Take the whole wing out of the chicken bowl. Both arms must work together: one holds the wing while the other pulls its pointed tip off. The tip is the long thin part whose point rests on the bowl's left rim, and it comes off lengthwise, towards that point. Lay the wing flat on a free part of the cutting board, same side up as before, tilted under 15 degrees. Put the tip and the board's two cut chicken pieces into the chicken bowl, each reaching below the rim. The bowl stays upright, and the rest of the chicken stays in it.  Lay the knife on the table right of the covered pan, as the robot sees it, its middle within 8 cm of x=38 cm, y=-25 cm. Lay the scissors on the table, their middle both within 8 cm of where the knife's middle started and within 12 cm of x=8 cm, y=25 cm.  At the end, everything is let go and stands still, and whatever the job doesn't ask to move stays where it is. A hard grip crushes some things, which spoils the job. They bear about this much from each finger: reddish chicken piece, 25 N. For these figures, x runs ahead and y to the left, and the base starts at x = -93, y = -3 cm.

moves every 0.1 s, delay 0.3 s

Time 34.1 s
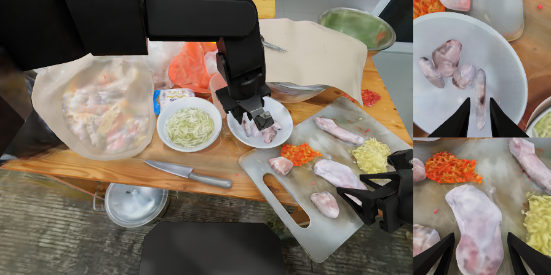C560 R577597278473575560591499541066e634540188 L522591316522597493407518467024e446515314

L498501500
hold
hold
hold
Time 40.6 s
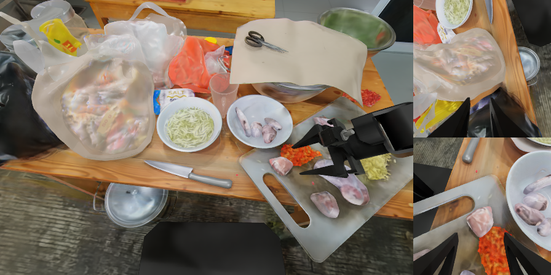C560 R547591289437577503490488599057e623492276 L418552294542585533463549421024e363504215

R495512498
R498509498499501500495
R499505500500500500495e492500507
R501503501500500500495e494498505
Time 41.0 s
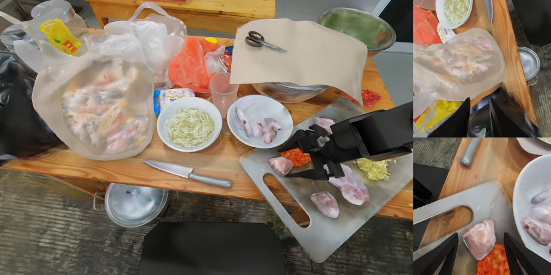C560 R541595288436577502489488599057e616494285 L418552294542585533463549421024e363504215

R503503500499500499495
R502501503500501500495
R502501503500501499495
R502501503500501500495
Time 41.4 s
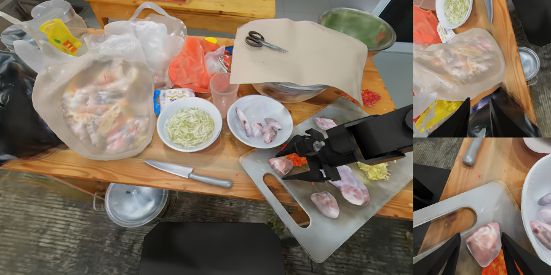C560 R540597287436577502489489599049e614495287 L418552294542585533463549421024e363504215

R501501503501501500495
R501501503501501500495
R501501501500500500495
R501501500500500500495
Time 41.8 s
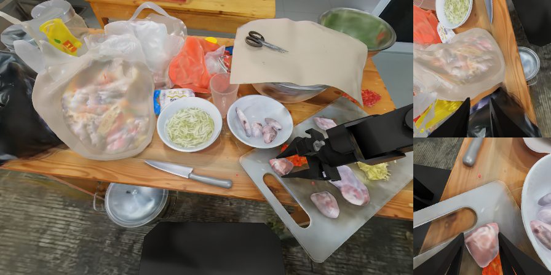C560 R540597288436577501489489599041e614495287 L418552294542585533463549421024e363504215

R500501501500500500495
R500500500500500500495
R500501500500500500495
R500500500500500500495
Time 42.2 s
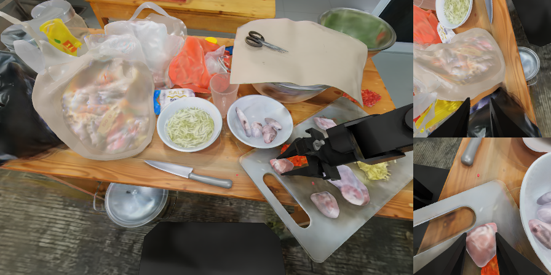C560 R541597288436577502489489599034e614495287 L418552294542585533463549421024e363504215

R503492500500500500508
R506484500
R509478501
R509479497e505477486
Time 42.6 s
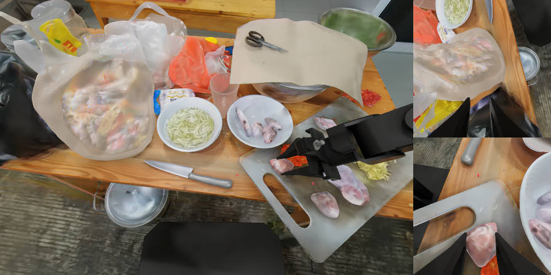C560 R541597288436577501489489599034e614494287 L418552294542585533463549421024e363504215

R504487494e500485494
R500495493
R497499492
R498499492
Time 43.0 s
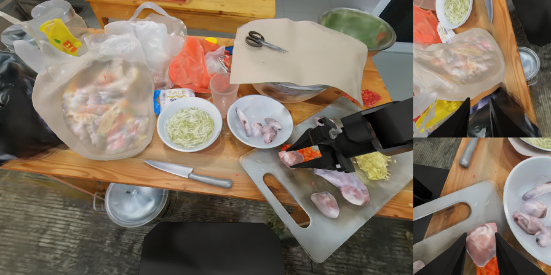C560 R544590290437577504490487599034e616488283 L418552294542585533463549421024e363504215

R498499492
R498500495
R499500497
hold
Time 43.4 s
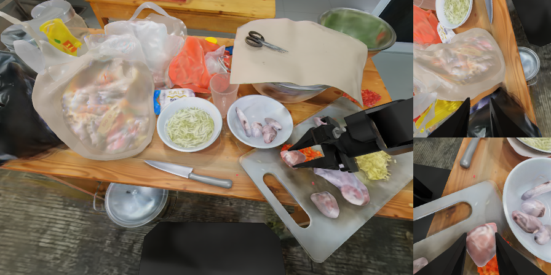C560 R544589289437577503490488599034e616487282 L418552294542585533463549421024e363504215

hold
hold
hold
hold
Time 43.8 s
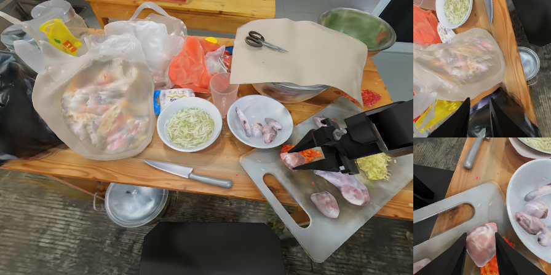C560 R544589288436577502490488599034e616486282 L418552294542585533463549421024e363504215

R501490500499506498500
R502479501497512497500
R497474508498515498500
R494479514498517497500
R488488520498514497500
R482490529500511498500
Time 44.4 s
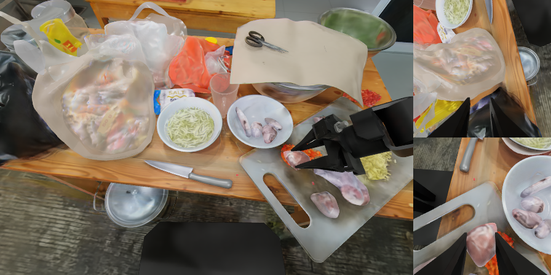C560 R545585289440580507502493600034e617483280 L418552294542585533463549421024e363504215

R481496533500510497500
R483499534499512497500
R484500536499513496500
R483499537500512496500
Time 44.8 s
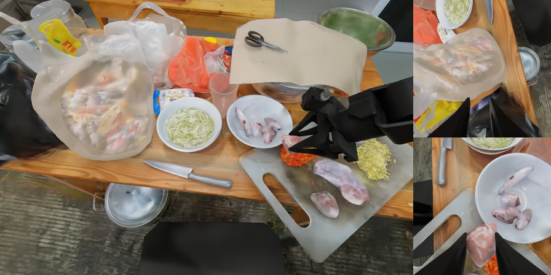C560 R541580296446583516525498597034e614480281 L418552294542585533463549421024e363504215

R481499537500511497500
R482500537500512497500
R484506534500510498500
R485510528500507499500
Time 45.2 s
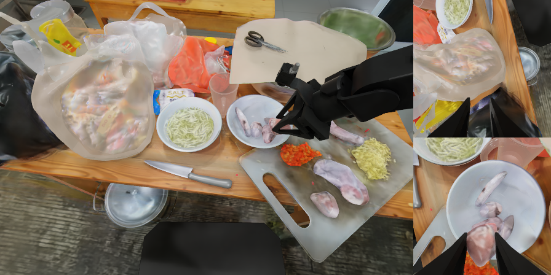C560 R536581308455587522544501590033e606480288 L418552294542585533463549421024e363504215

R491510522500506499500
R493509515
R495510511e484502509
R496512509e483501510
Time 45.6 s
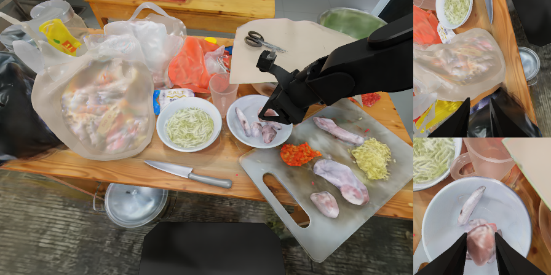C560 R532584318461589525556501583033e599482295 L418552294542585533463549421024e363504215

R500512507
R501507509
R500509506
R500510504e487501507
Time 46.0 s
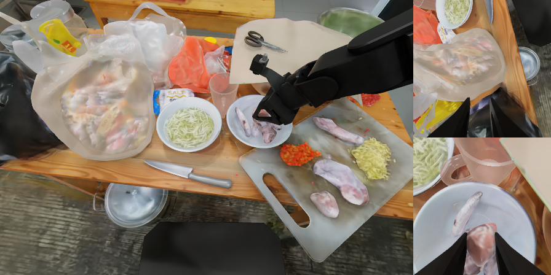C560 R530588320461588526557501582033e594484298 L418552294542585533463549421024e363504215

R500510503e484500507
R501508504
R500503507502500499517
R500501507501500499517
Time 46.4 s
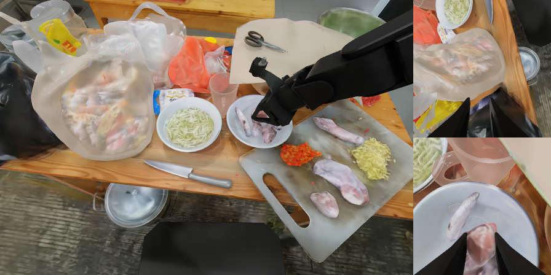C560 R530591320460588526558502582033e592485299 L418552294542585533463549421024e363504215

R500501505501500499510
R500501506
R500501505
R499501504
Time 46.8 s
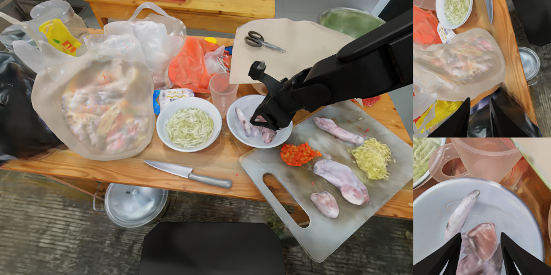C560 R530592321461588526557501582049e590485300 L418552294542585533463549421024e363504215

R500501504
R500501502
hold
hold
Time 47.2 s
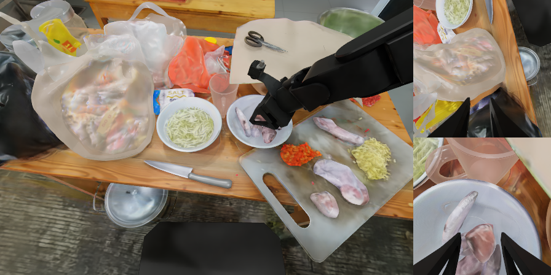C560 R530592322461588527557500582049e590485300 L418552294542585533463549421024e363504215

hold
R505488496
R511475492
R515465487
R519466483500502501500
R520478472497502499500
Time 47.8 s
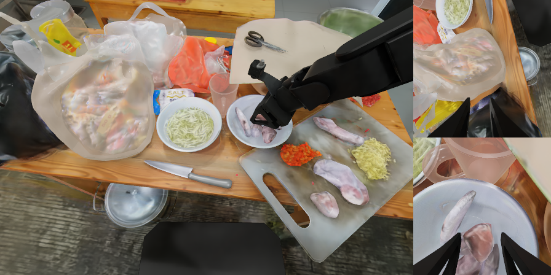C560 R531590321462589527557499582049e590483299 L418552294542585533463549421024e363504215

R518485466496503499500
R518491462496503499500
R518494461496503498500
R517495460496503498500
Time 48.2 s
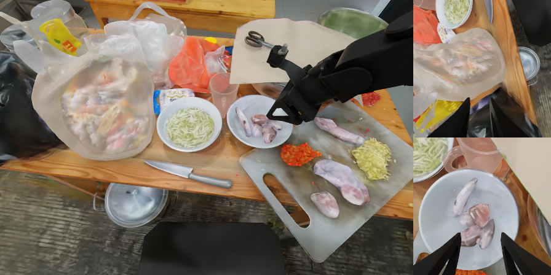C560 R538580316465590527559498581049e597474291 L418552294542585533463549421024e363504215

R515494460496503499500
R516494460496503499505
R516494461496503498505
R516495461496503498500
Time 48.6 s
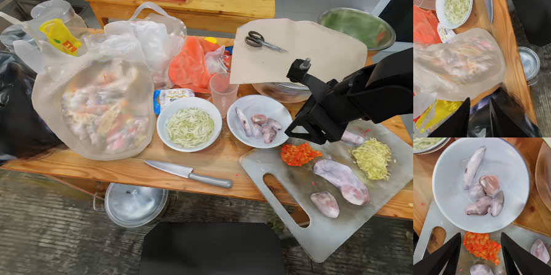C560 R545579303471592525563499578049e602471286 L418552294542585533463549421024e363504215

R515495461496503499500
R516494460496503499500
R515508461496503499500
R507505474497502500500
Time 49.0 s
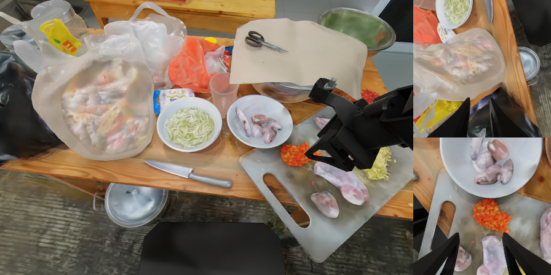C560 R553578290477595522567499575053e607470281 L418552294542585533463549421024e363504215

R500493481495501501500e482480506
R505484483499501500500e368442543 Le500494499
R514486473499500495500e266471571 L501501495
R525490478499500489500e303498554 L501498497
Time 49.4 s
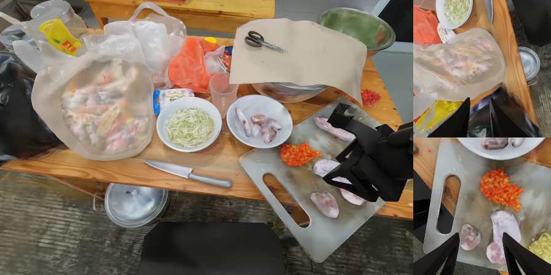C560 R558580279479596519570501571053e603471282 L417552294542584533463550422024e363504215

R528506477498503489500e372549545 L500497496
R521507484497501490500 L501498496
R504501484495503499500 L500500497
R499488500e506489502 L501500498e500488498
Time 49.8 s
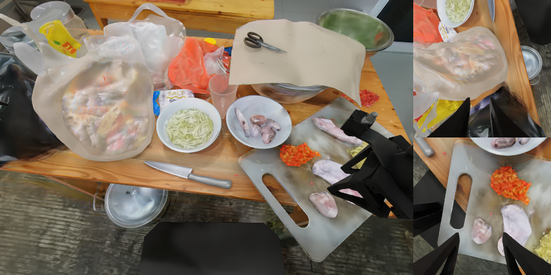C560 R559578274478595521570501571053e555464299 L417553294542584534463550421024e363503215

R496484494e503483498 L501500492
R498497488498501502500e503511511 L502495492
R500495489e505507509 L501493492
R499492487495501501500 L502494494
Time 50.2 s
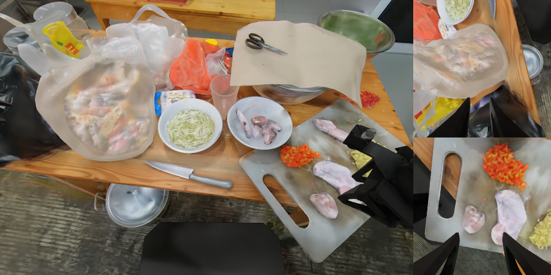C560 R567587273485597519571498570053e548481307 L420560297541584535464551422024e367508217

R498484499 L502497494
R500485501e502486499 L502499495e500489498
R502497490499502500500 L502501493e500487499
R501495490 L502499493
